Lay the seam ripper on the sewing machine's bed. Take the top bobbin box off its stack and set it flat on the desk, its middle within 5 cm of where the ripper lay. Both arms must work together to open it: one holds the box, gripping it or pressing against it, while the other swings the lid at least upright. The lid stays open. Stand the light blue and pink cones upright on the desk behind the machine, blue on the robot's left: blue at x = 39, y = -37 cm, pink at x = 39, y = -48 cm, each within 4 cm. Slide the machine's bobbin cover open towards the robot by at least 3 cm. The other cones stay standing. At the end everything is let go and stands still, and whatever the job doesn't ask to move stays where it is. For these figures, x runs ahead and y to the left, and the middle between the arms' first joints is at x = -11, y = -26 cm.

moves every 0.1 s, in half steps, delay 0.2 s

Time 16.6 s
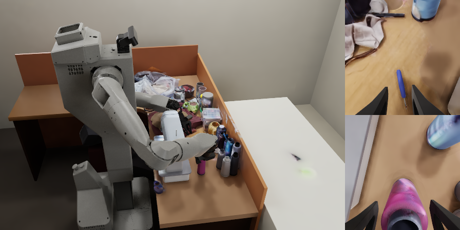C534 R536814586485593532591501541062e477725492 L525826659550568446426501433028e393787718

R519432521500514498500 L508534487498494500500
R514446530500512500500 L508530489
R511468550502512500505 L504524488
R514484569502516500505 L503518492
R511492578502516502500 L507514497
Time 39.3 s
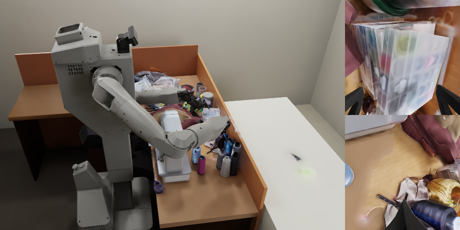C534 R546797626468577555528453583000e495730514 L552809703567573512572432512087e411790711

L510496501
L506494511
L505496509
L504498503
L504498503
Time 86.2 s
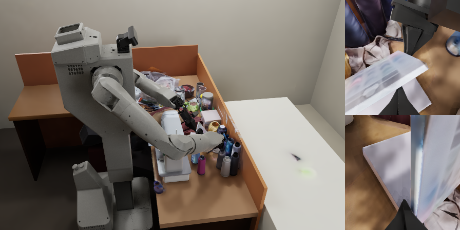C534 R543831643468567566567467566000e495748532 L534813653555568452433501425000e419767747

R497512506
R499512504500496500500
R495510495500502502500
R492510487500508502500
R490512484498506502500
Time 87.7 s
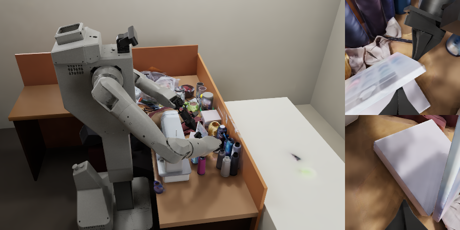C534 R540834640470566569572468561000e491750528 L534813653555568452433501425000e419767747

R503494505507492491500 L506496499
R507488507513486480500 L512494498
R507486509514482476500 L517490496
R507486507514482476500 L519488497
R509486507514482476500 L515488492
R509486505514484476500 L515488492
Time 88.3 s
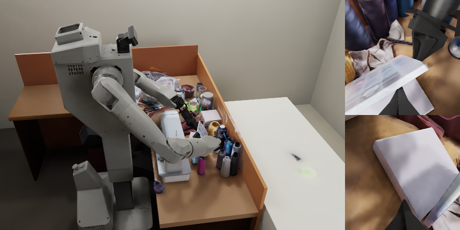C534 R541832642472563572559451565000e491750528 L536811653556568452434502425000e421767747

R507492509508490485500 L509492495e516492504
R505496511 L505496497e513490508
R504502513
R504502513 L503498505
R502500512
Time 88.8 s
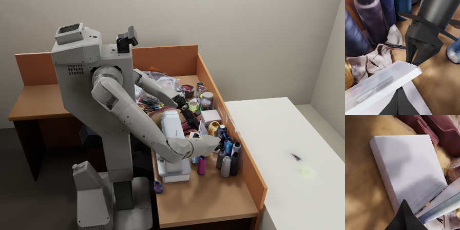C534 R542831643474561575548441565000e492750528 L537810651555568451433501426000e423766747

R501498508
hold
hold
hold
hold
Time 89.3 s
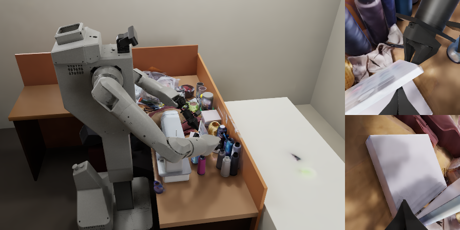C534 R542831645474561575548441565000e492750530 L537810651555568451433501426000e423766747

hold
R496502501500496498500 L506498499
R492504503502490498500 L510496497
R495504507502492498500 L508496497
R501504510 L502498498
R499506508 L499500496
R497510504 L499502496
R498512502 L499502496e509490507
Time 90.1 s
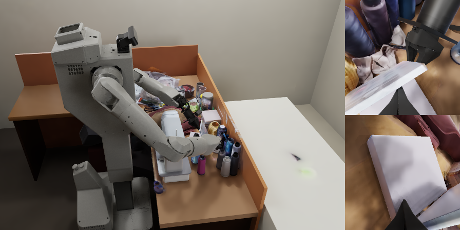C534 R542831646472561574544440567000e493750531 L539810652556568452434502425000e424766747

R498512502 L499502496e511488510
R496510501 L502496498
R496508501 L503498505
R494506501
R496506499 L496504499
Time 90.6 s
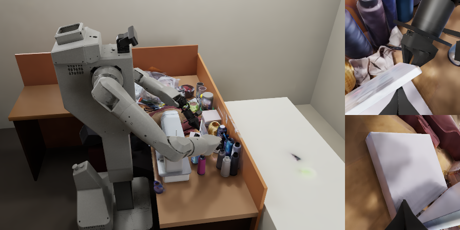C534 R543832646472561574544439566000e493751532 L539809651555568451433501425000e426765748

R496506499
R494506501
R496506499
R496506499
R496504499
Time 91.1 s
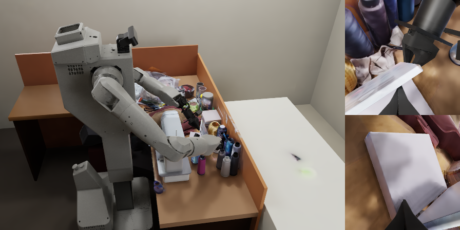C534 R543832647472560575544439566000e493751532 L539810651555568452433501426000e426765748

R496504499
R496504499
R498504500
R498504500
R498504500
R498504500
R498504498
R498502498
hold
R498506500
R498508498
R498508498 L512496498
R498508498 L525490495
R498508498 L535488495
R498508498 L536486487
R498508498 L534488487
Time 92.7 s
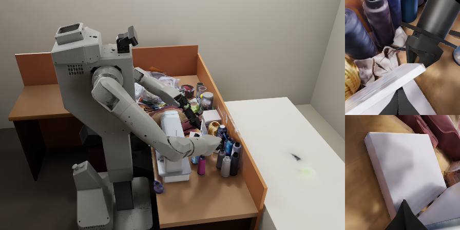C534 R543832647472560575544439565000e493751533 L542809652556568452434502425000e428764748

R499508496 L528492490e531492494
R498508498 L519496493e524490499
R499508496 L519494497
R499508496 L518496499
R499508496 L515500496
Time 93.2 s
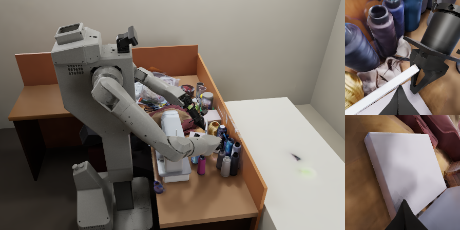C534 R543832647472560575544439565000e493751533 L548808650555568452433501426000e434763746

R499508496 L515498492
R499508496 L516498490
R499508496 L515498492e518492499
R499508496 L509498493e514492502
R499508496 L507494497
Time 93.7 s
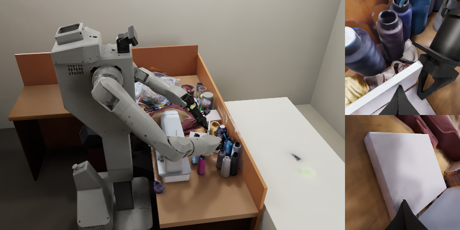C534 R543832647472560575544439565000e493751533 L552808650555568452434501425000e437763745

R499508496 L506494501
R499508496
R497508495
R499508496
R499508496
R497508495
R497508495
R499506496
R499508496
R499508496
R499508496
R499496496 L504502499
R499484496 L510500499
R501464490 L515500496
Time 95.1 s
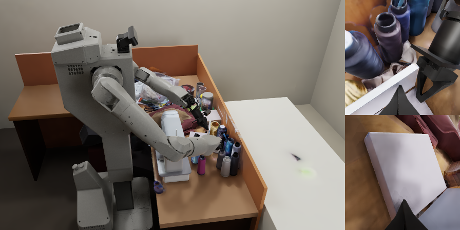C534 R543832647472560575544439565000e493751532 L553808650555568452433501425000e438762745

R506444487 L517500492
R514418488 L494484497498500500505
R525406481 L469466502498500500505
R531402478505504497509 L449458515498500500516
R529404478505504497509 L442472540502500502516e459466557
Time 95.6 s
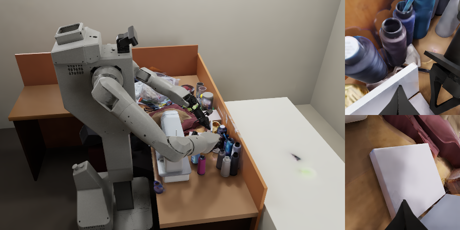C534 R539826645469562572543442569000e493748528 L555805649556567451434501425000e439762745

R521430483504502499507 L454492538502500502509e471466548
R517432482504502499524 L459490545502500502520
R515430482504502499523 L463478543502498500520
R513430480504502499513 L457474532500500500511
R518448484505504497500 L470492524
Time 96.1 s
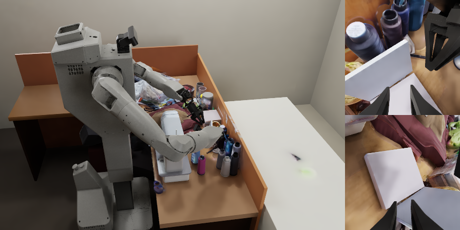C534 R541811641470562572543442569023e494741521 L544799657555568452434501425029e432756754

R518454488505504497525 L475502521500500502520
R513454492504502499525 L475498519500500502520
R511452492506502499513 L474494514500500502510
R515456492504502499500 L480494515e489474523
R517460492 L484496514e491476521
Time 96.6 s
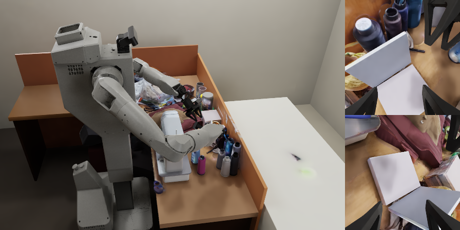C534 R541803638470563572543442569053e493737516 L537794662556568452434501425054e426751760

R515462494 L488494512
R512462498506502499500 L490490511
R513464496506502499500 L488492510
R513464494 L486496510
R513468496 L491498507
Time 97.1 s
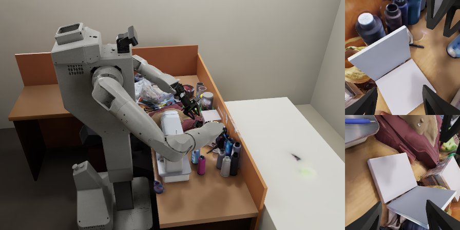C534 R542800636470562572544442569053e493735515 L535793665556568452434501425054e424747764

R514472498 L492502501
R514474500 L494504497
R512476500 L494504497
R512476502 L494504497
R510482499 L494504497
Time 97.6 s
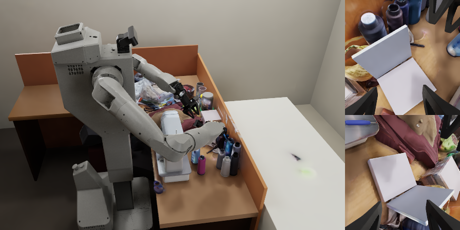C534 R542798636470562572544442568053e493734514 L534792666556568452434502425054e423746765

R504490501 L496502499
R500496500
hold
hold
hold
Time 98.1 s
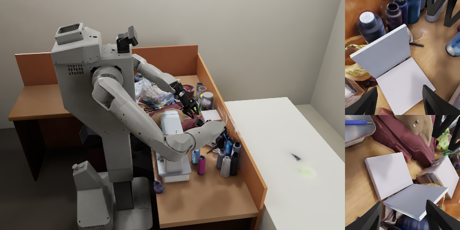C534 R543796636471562573544441568053e493733513 L534793666555568452434501425054e422746765

hold
hold
hold
hold
hold
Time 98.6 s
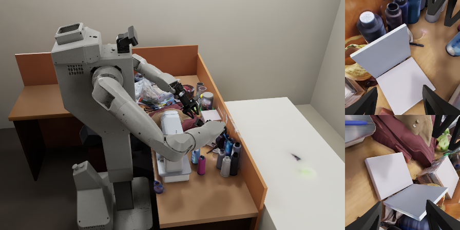C534 R543796636471562573544441568053e493733513 L534793666555568452434501425054e422746765

hold
hold
hold
hold
hold
